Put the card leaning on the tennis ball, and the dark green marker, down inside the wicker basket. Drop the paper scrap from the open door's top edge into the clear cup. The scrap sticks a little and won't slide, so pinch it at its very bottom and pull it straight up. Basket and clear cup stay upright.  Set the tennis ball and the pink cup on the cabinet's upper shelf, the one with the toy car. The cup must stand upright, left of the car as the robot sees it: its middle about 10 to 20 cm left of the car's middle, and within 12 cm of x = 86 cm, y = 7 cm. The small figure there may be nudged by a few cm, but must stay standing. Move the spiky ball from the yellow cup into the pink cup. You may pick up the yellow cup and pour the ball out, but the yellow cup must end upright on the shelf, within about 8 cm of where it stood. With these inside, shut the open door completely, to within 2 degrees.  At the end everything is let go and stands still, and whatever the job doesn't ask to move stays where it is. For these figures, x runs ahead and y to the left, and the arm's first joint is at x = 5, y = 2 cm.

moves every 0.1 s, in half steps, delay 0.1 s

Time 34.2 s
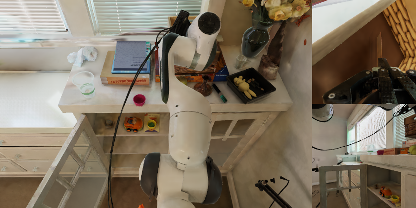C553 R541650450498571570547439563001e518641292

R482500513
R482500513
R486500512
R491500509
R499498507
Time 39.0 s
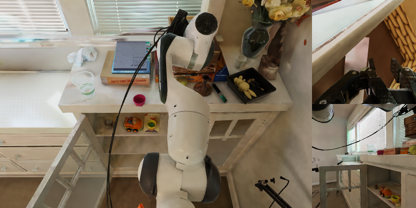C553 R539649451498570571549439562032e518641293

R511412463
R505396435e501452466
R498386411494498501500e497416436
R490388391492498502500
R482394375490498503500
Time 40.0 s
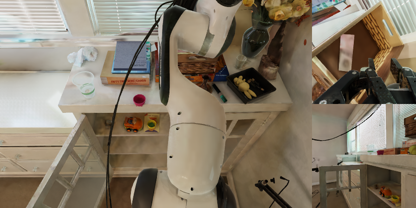C553 R541612424497568573553439559032e516619270

R521550394495506525500
R524560401497508526500
R529566401499508530500
R524554419499506521500
R529554420502508521500
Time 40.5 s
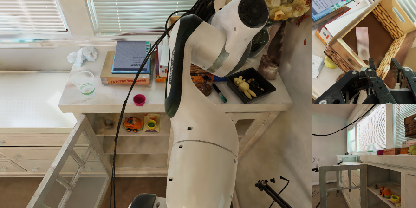C553 R546620410490569572566450556032e514610255

R535554422503510523500
R541560421503510528500
R555566426504512530500
R563568433504512531500
R562566440504512531500
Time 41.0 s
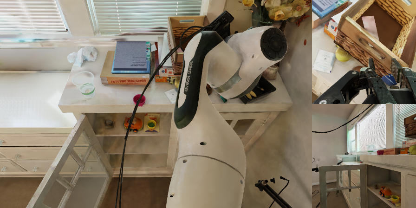C553 R553631400484566573577462551032e512606246

R565566452504512531500
R566566462504512531500
R568566470506512530500
R550546479504508522500
R553548485504508522500
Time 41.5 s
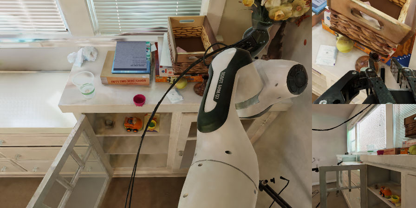C553 R565643394479562575587477543032e514606245

R555550490505508524500
R565558492505508529500
R556548492504506522500
R555554495504504522500
R553556498507504523500
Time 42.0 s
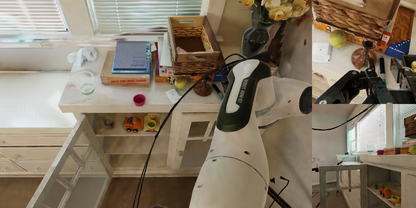C553 R575653393476559577593489536032e518608248

R553558498507504523500
R547572504505502520500
R538580510505500515500
R527570513505500511500
R520564517505498506500
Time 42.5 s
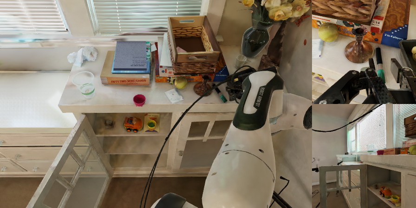C553 R582667394473555579594499533032e522611253

R518554518506498504500
R518546518505500502500
R518538518507500501500
R518530518506500499500
R517524516506502499500
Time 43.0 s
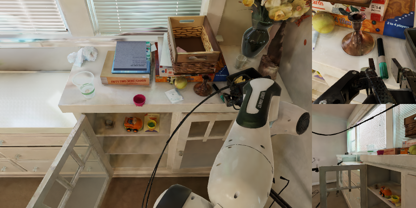C553 R582678395471555578594502534032e525613257

R517518516506502499500
R517512516506502499500
R517512516506502499500
R517512516508502498500
R518512518508502498500
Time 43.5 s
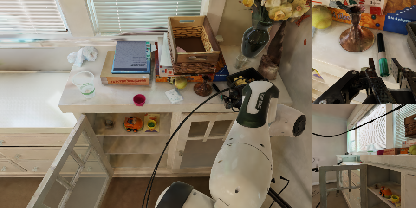C553 R583682396471555578594502534032e527614259

R517508516507502496500
R516502514505502497500
R515496513506502499500
R515494513506502499500
R514494511506502499500
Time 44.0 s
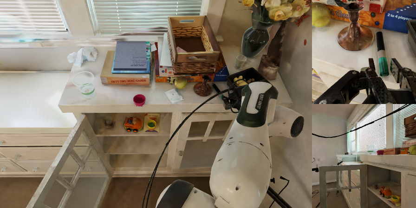C553 R583684397471555578594501534032e527615259

R514494511506502499500
R513496509
R512500505
R508500503
R506500499
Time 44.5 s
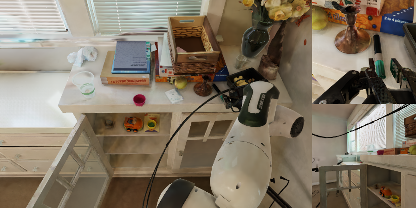C553 R584683399472553580594500533032e528615260

R504498498
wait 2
R496500497
R496500497
R496500497
R496500497
R496500497
R496500497
R496500497
R496500497
R496500497
R496500497
R496500497
R496500497
R493508508
R489514519
R486524534
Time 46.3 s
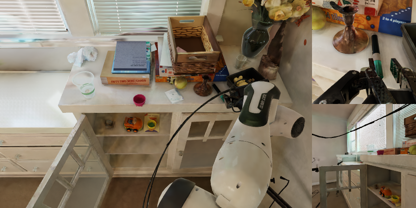C553 R584683399472553580594500534032e528616261

R488532544
R493534548
R503526546
R506522544501506497500
R509516540503506496500
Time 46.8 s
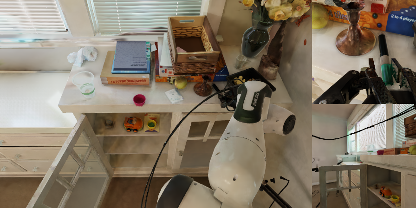C553 R580688403470553579594501535032e528617264

R510514538503506496500
R509512536
R508512534
R508514534
R505518533
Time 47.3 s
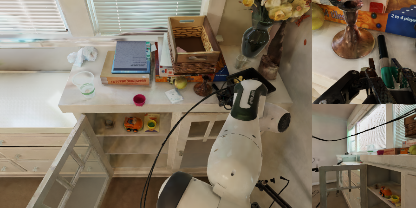C553 R580690407471553579594501534032e529619266

R506516530
R509512527
R512506523
R513500521
R513500518
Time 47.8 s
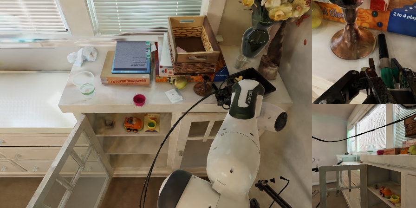C553 R579692408471554579594501534032e529620268

R513500518
R510502515
R508502512
R505502506
R504500500
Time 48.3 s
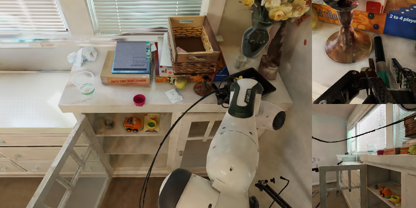C553 R580692411473553580595500532032e530621269

R504498498
R503496496
R500498496
R498498496
R496498497
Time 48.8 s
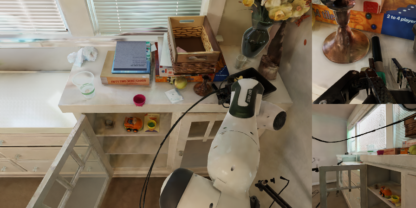C553 R581692411473553580595499532032e530622269

R496500497
R496500497
R496500497
R496500497
R496500497
R496500497
R496500497
R496500497
R496500497
R496500497
R498500496
R498500496498498501469
R498500496498498501469
R498500496498498501472
R498500496498500501483
R501500497500500500484
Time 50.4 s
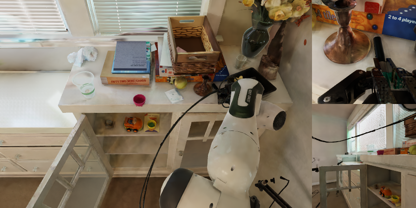C553 R580692411472553580595500533017e530621269

R501500497500500500484
R501500497500500500484
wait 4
R503490492
R504480485
R507460474
R511442463
R509410469496502497490
R509386478492506497490
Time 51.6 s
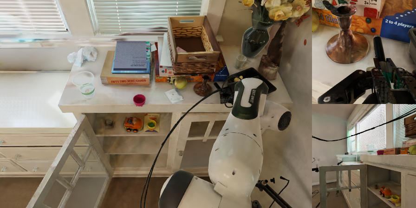C553 R583685407473552581594498533017e529619265

R504366491491510496490
R502352504491510496490
R502348513491512496490
R505350520490512494490
R509352522490512494490
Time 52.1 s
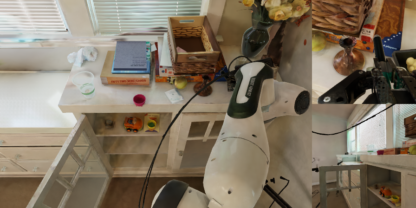C553 R583659405479558579596495529017e525614260

R511354526490512494490
R503362532493512495490
R496370540493514495490
R476390555492514493490
R460406567492512493490
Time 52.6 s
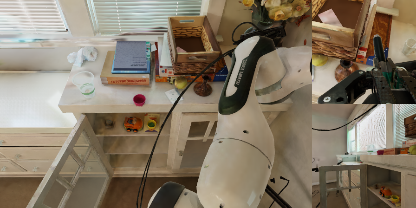C553 R583633406487563577597491523017e523614260

R445436581492512493490
R437458589495512494490
R443476587496510496490
R440484586497510495490
R440488586497510495490
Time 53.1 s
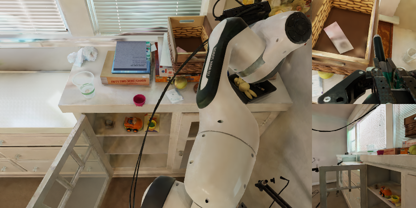C553 R570625415493567574597488520017e521616265

R437488585497510495490
R435498589500510496490
R435508593500508496490
R446512585500508496490
R454526588503506496490
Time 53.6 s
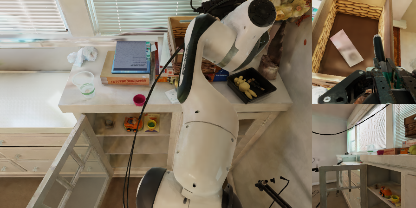C553 R558627426497570571598486517017e519621273

R459536588504506498490
R466536580504506498490
R468540583505506497490
R466542589508504498490
R467534586510504497490
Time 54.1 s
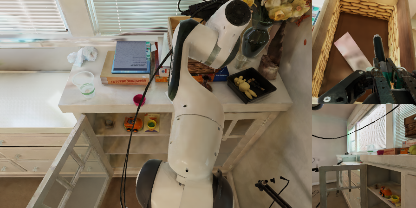C553 R551636435498572569598487517017e518628281

R467538586510504497490
R470536582510506497490
R470532578510506497490
R479516564510504497490
R481514556512504496490
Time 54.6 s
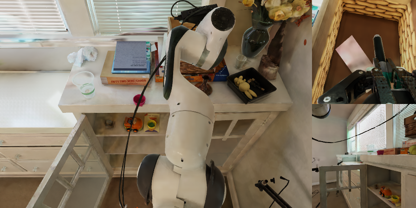C553 R547646444498573569598487517017e517635288

R487512549511504499490e489550537
R487512545511504499490e487546533
R482510545511504499490
R477508543510502497490
R478500540510500497490
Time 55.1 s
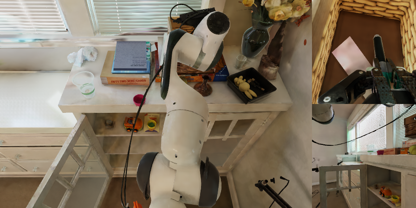C553 R547650447500573569598486515017e516640292

R479500539511500499490
R481500538512500501490
R482504536512500501490
R482502536512500501490
R481498534511500499490
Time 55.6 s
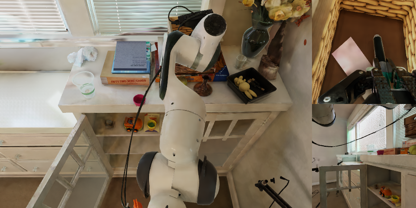C553 R547652449500572569598486515017e516642293

R482496531511500499490
R481492530511500499490
R481490530511500499490
R483490529511500499490
R483490529509500500490
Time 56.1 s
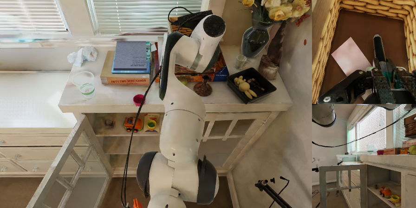C553 R546653449500572569598486515017e516642294

R486492525509500500490
R489494519507500501490e497522513
R496496511
R502496504
R504496498
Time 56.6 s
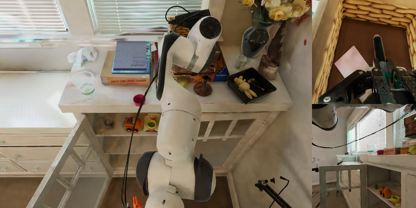C553 R543652453500569573598485514017e515645295

R504496496
R504500496
R504500496
R502502495
R502502495
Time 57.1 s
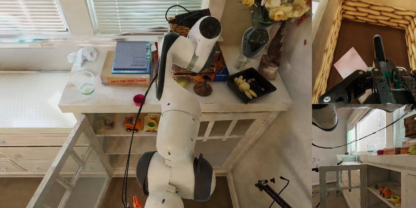C553 R544652453500568573598485514017e515646296

R500502496
R500502496
R500502496
R500502496
R500502496
R500502496
R498500496
R498500496
R498498496
R498498496
R496498497
hold
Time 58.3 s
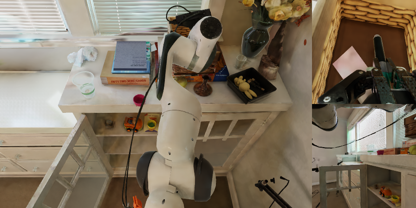C553 R545652453500569573598485514017e515646296

R497502499
R497502499
hold
hold
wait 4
R500500500500500500517
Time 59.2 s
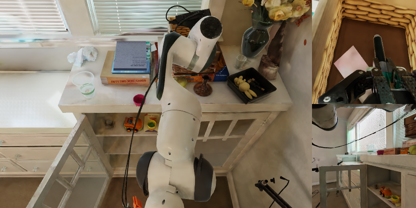C553 R544652453500569572598485515017e515645295

R500500500500500500517
R500500500500500500517
R500500500499500498508
hold
hold
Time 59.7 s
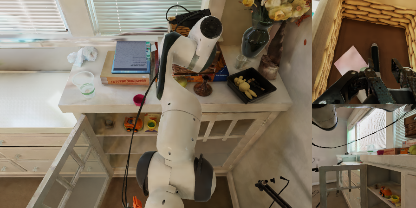C553 R544652453499569572598485515034e515645295

hold
hold
hold
hold
hold
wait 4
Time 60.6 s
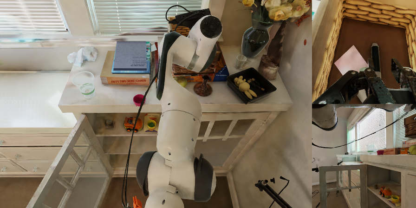C553 R544652452500569572598485515034e515645295

hold
hold
hold
hold
hold
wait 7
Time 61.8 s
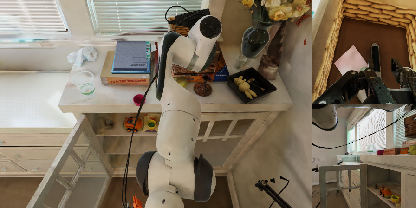C553 R544652453500569572598484515034e515645295

hold
R505484493
R506470486
R515442463
R521418445
R535400418
R545392397
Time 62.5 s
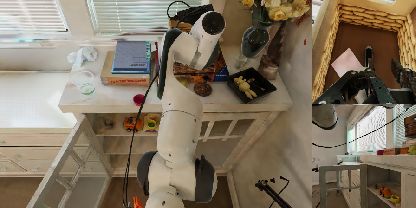C553 R548642449502567574598483513034e516641292

R544402382496498504500
R536414375496494504500
R503444376496490506507
R472472377497488508507
R458496398497486508505
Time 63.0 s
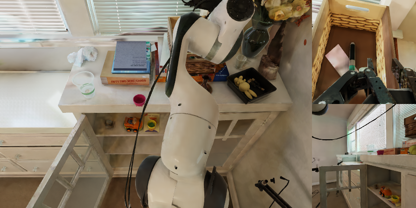C553 R557623432502567574598484511041e516626280

R434516408502484508508
R419530413504484507508
R404538412506484508506
R418536425505486506500
R414534418505486506509
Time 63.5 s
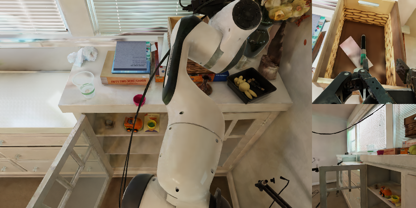C553 R548623421496566575598488516049e512614264

R414534413507484505509
R406536406510484506506
R419532418507486505500
R414534413508486507509
R411534412510484506509
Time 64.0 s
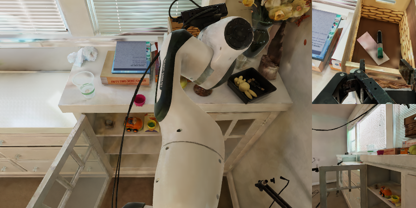C553 R538625412491564577598490520060e509607250

R404536407510484506506
R419534418509486504500
R415534415509486504508
R413534412509486504509
R406536406512486505508
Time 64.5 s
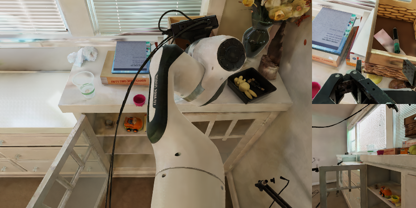C553 R528628402484560578597493525075e508604238

R421534419509488504500
R420540417509488504507
R419546415511486504507
R416550417511486504505
R413562416512486505500
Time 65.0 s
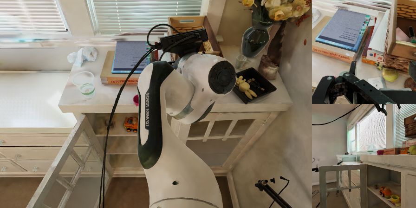C553 R516631393478556580595496530082e508603226

R414572418512486505505
R428570427511488504505
R434584435510488502505
R440594443511488504500
R453588450510488502500
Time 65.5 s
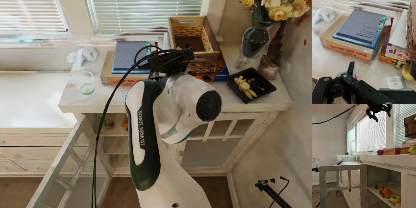C553 R505640386470550581594498535088e511604220

R458598456508488503500
R461602462508490503500
R463598467508490503500
R464606469507490501500
R463614471507490501500
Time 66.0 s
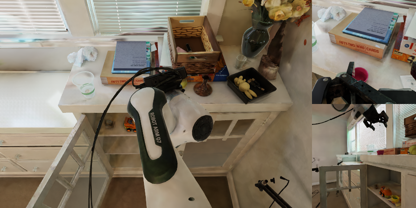C553 R499653384463544582591500541088e516604221

R467610474506492499500
R470612475504492498500
R472606476503494496500
R472598476501494497500e513502521
R471588474501492497500e509502518
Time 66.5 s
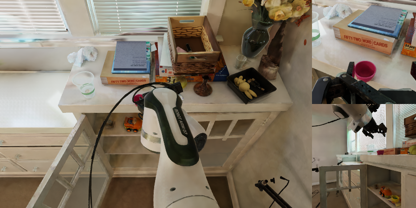C553 R495666385459538583590500544088e519605226

R474578475499492498500
R478562473498494496500
R478560473496494497500
R477558471496494497500
R477560471497494499500
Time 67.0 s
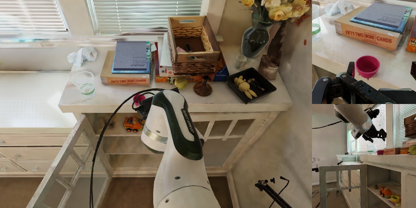C553 R493671385458537583589500546088e518605229

R479562470
R479564470
R479564470497496499500
R479558468496496497500
R483554466495496498500
